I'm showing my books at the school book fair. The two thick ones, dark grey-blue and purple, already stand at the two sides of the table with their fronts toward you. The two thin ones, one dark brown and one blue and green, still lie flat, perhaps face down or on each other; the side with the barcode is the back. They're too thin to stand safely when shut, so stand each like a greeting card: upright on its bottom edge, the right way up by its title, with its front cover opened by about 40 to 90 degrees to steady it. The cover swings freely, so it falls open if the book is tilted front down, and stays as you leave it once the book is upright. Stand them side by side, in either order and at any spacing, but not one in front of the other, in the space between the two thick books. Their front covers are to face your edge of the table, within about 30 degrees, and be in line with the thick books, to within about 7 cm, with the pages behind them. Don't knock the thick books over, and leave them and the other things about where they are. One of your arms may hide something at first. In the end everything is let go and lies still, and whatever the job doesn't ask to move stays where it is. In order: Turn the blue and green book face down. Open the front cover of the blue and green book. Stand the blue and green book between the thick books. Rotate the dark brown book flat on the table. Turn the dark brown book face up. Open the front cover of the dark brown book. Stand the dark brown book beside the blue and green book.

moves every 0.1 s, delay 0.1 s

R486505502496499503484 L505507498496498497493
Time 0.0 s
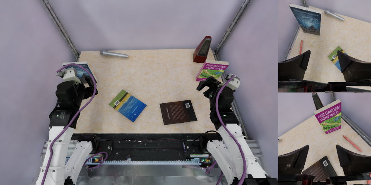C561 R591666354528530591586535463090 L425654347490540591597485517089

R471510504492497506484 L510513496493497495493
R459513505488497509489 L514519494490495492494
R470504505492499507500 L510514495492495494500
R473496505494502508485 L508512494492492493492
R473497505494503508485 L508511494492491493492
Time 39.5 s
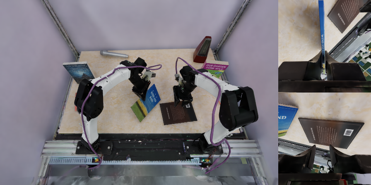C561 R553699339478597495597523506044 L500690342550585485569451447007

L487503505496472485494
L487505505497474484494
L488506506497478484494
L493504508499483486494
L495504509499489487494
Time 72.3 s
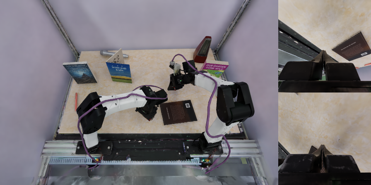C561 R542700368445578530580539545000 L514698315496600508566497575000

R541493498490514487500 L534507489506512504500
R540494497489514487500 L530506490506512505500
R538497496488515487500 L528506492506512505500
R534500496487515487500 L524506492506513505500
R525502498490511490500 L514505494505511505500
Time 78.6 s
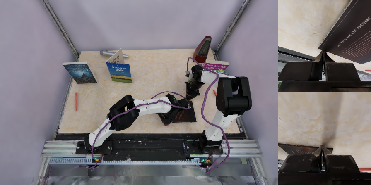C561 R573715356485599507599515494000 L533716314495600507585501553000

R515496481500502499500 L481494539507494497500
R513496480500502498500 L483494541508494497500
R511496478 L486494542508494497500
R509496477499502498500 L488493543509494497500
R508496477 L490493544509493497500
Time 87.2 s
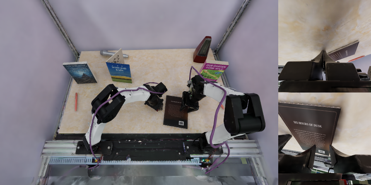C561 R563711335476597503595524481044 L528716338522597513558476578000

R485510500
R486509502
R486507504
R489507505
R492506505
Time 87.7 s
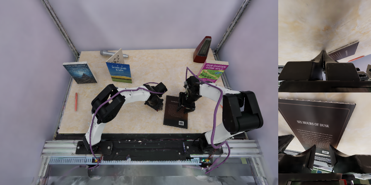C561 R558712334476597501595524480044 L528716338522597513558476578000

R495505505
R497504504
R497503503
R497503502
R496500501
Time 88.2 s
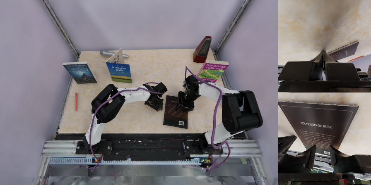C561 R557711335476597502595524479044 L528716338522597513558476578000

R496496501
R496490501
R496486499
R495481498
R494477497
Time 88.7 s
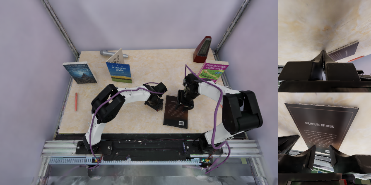C561 R556707336476597503595524479044 L528716338522597513558476578000

R492474497
R491473496
R489474496498500498500
R488476495497500498500
R487479495497501499500
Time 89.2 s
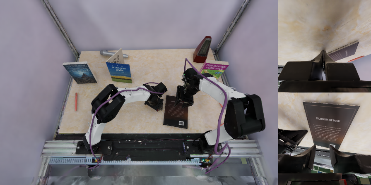C561 R553697338475597504595525481044 L528716338522597513558476578000

R487481496497501500500
R487483496
R485484497498501501500
R483485498
R482487498
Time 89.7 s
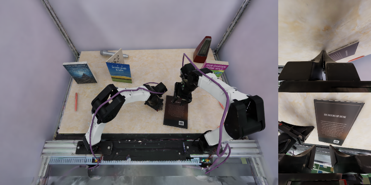C561 R547689338475597504595526481044 L528716338522597513558476578000

R487492498
R487494498498501501500
R488497498498501502500
R488498498498501502500
R487497500498501503500
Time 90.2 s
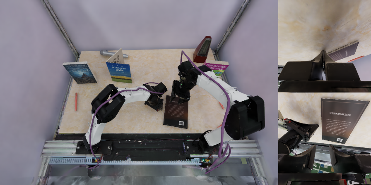C561 R544685339473596504594527480044 L528716338522597513558476578000

R487497500498501503500
R487497500498500504500
R486498500498500504500
R486499499498500505500
R487500499498500504500
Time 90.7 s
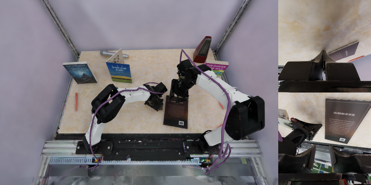C561 R541683339471595505593530480044 L528716338522597513558476578000

R489501499498500503500
R491502500
R492502501
R493502501
R493502501
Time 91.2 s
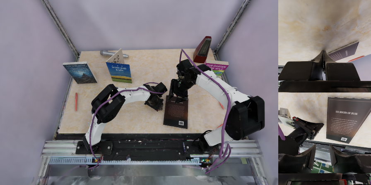C561 R540683339469595505593532479044 L528716338522597513558476578000

R494503501
R496503501
R497503502
R499501502
R499500502
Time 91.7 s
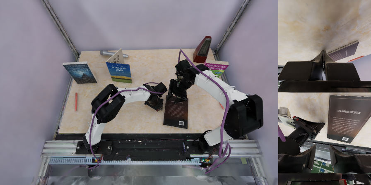C561 R538683338468595503592532479044 L528716338522597513558476578000

hold
hold
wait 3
R514506497
R528512495500499498500
R534515493
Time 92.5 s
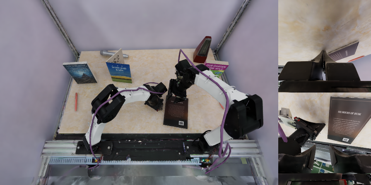C561 R539684339467594504592533479044 L528716338522597513558476578000

R542520489500499497500
R542522488500498497500
R538521489501497497500
R537525489501496497500
R537528490501496496500
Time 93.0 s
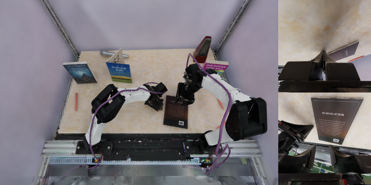C561 R553691337470596502593529477044 L528716338522597513558476578000

R534527490501496497500
R532531491501496496500
R529533492501496496500
R525532492501496495500
R521531493500497495500
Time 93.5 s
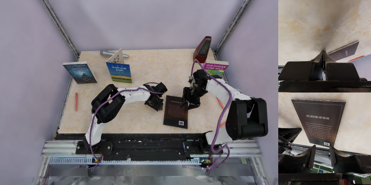C561 R563701335472596502594528478044 L528716338522597513558476578000

R516529494499498495500
R514528494499498495500
R512523494499499496500
R511521493499499496500
R510518493499499497500
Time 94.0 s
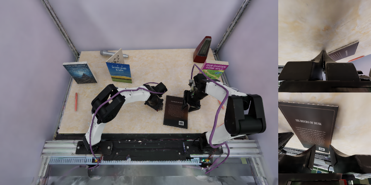C561 R565708335474597503595526480044 L528716338522597513558476578000

R509518492498499497500
R508516491497499497500
R508516491497500497500
R508516491497500497500
R508516490497500497500
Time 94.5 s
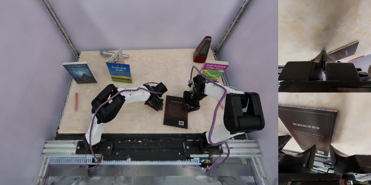C561 R565711336475597504595525481044 L528716338522597513558476578000

R508513489497500498500
R508511489497500498500
R508511489497500498500
R508511489497500497500
R508511489497500497500
R508511489497500497500
R507511489497500498500
R507510489497499498500
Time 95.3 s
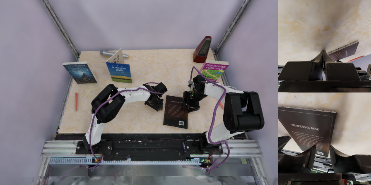C561 R565712336474597504595526480044 L528716338522597513558476578000

R507510489497499498500
R507510489497499497500
R507511489497499497500
R507511489497499497500
R503504494497499497500
R499498499497499497500
R500494499497499497500
R501491500497500497500
R506490496498500498500
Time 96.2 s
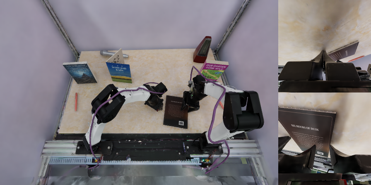C561 R565712336475597503595525481044 L528716338522597513558476578000

R510490490498500498500
R513492487498500498500
R514492486
R512494487
R508497486497499498500
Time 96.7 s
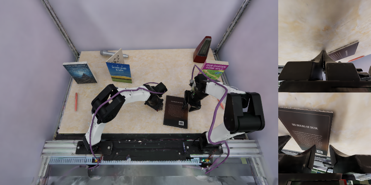C561 R568710336475597505595525480044 L528716338522597513558476578000

R505502486496499498500
R505506486496499498500
R505509487496500498500
R505511489497500499500
R505509492
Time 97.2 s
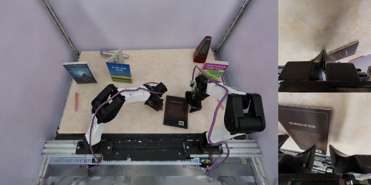C561 R568711335476597503595524480044 L528716338522597513558476578000

R504510493
R504510493
R504510493
R504509493
R504506494
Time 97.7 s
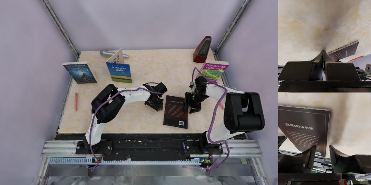C561 R568714334476597503595524480044 L528716338522597513558476578000

R503504494
R503503493
R504503492
R504503492
R503503492
R503503492
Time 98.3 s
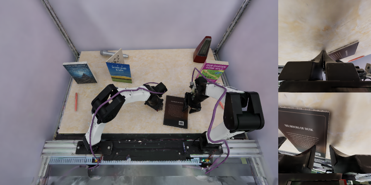C561 R568714335475597504595525480044 L528716338522597513558476578000

R503503492498499498500
R502503492498499498500
R502500492498499498500
R503496492498499498500
R501497493497499498500
R498497493497500498500
R494498495
R491498496
R487498497
R484498497
R486498498
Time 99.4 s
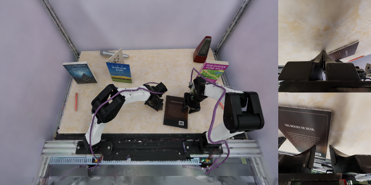C561 R566714334477597503595523482044 L528716338522597513558476578000

R489498499
R490497501
R487497501
R486497502
R484497503
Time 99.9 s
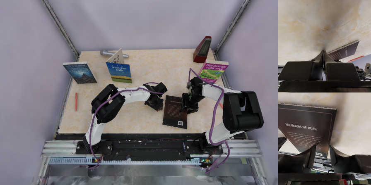C561 R564714334479598502596521481044 L528716338522597513558476578000

R484497504
R485497505
R487497505
R489497505
R490497505501501503500
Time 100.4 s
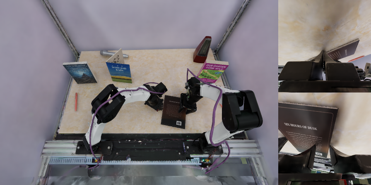C561 R562715333479598501596520480044 L528716338522597513558476578000

R490497505
R490497505
R491497505
R492497505
R493497505
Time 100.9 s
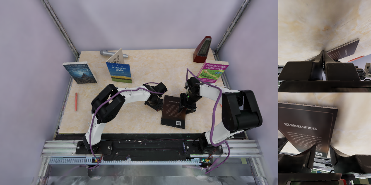C561 R562715333480598501596520480044 L528716338522597513558476578000

R493497505501500503500
R493497505501500503500
R490496505501500503500
R488494506502500503500
R486494506502500503500
R483493507502500504500
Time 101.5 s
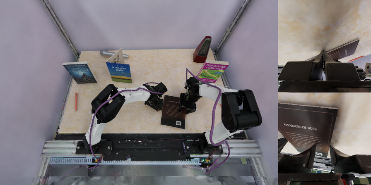C561 R562715333482598500596518480045 L528716338522597513558476578000

R482492507501501505500
R481491507501501506500
R481490508502501507500
R481488508502501508500
R482484508503500508500
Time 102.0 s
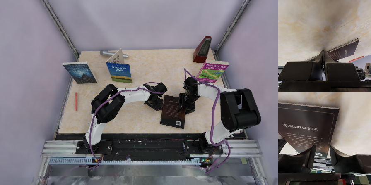C561 R561715333484599499597515479045 L527716338521597514558476578000

R482481508503500508500 L501501498
R481475509503500508500 L501501498
R480470510504500508500 L501501498
R478464512505501508500 L501501498
R477459513506501509500 L501501498
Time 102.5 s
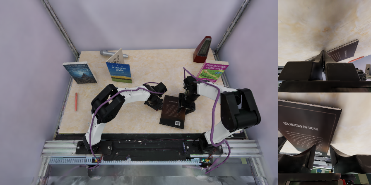C561 R560712332486599496597513479045 L527716339520597515558476578000

R474456514506501509500 L502501498
R473455514506501510500 L502501497
R474463513506501510500 L503501496
R473467512506501510500 L504501496
R473470512506501510500 L504501496498501498500
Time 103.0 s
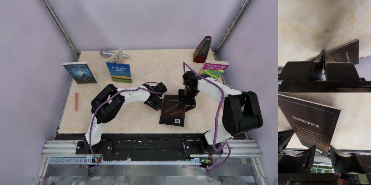C561 R558703333487599496597512480045 L526716339519597516558476578000

R472471512506501510500 L504501496498501498500
R473474512507501511500 L504501496498501498500
R473476513507502512500 L504501496498501498500
R473478513507502512500 L504501496498501498500
R472477513507501512500 L504501496498501498500
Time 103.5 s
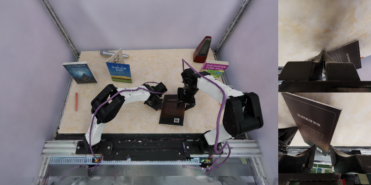C561 R556698333487599495597511479045 L526716339519597516558476578000

R472477514507501513500 L504501496498501498500
R471478514507501513500 L504501496498501498500
R473480514508501513500 L504501496498501498500
R474482513508501513500 L504501496498501498500
R475484513508500513500 L504501496498501498500
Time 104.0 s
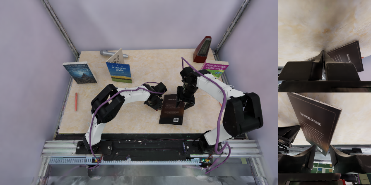C561 R555695334487599495597511479045 L526716339519597516558476578000

R475485513507500513500 L504501496498501498500
R476485513507500513500 L504501496498501498500
R476486513507500513500 L504501496498501498500
R476486513507500513500 L504501496498501498500
R476486513507500513500 L504501496498501498500
R476486513507500513500 L504501496498501498500
R473482514507500513500 L504501496498501498500
R470479514507500513500 L504501496498501498500
R467477515507500513500 L504501496498501498500
R466477515507500514500 L504501496498501498500
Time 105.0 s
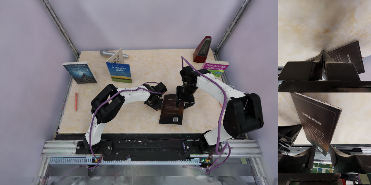C561 R554693334487599496597512479045 L526716339519597516558476578000

R466478515507501514500 L504501495498501498500
R466479515507501514500 L505501495498501498500
R464479515507501515500 L505501496497501498500
R463479515506501516500 L505501495497501498500
R466483514506501516500 L505501495497501498500
